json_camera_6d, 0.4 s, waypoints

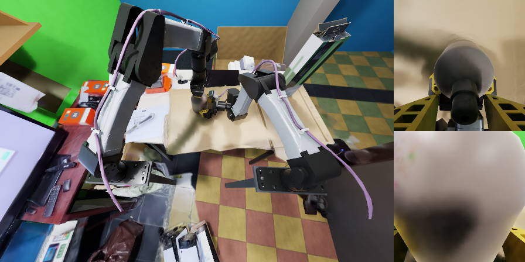R 34 -153 726, -97 -10 23, 19 -89 42, 89. L 10 -201 624, 1 44 90, 17 -88 43, 46. Camera 640, -2 -42 -91
{"right": {"position": [0.034, -0.153, 0.726], "rotation": [-0.159, -0.452, -0.878, 0.194, -0.886, 0.421], "gripper": 0.089}, "left": {"position": [0.010, -0.201, 0.624], "rotation": [-0.985, -0.150, 0.090, 0.174, -0.884, 0.433], "gripper": 0.046}}

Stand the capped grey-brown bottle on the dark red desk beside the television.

{"right": {"position": [0.034, -0.153, 0.726], "rotation": [-0.160, -0.451, -0.878, 0.194, -0.887, 0.420], "gripper": 0.049}, "left": {"position": [0.013, -0.202, 0.630], "rotation": [-0.984, -0.153, 0.096, 0.180, -0.888, 0.423], "gripper": 0.047}}
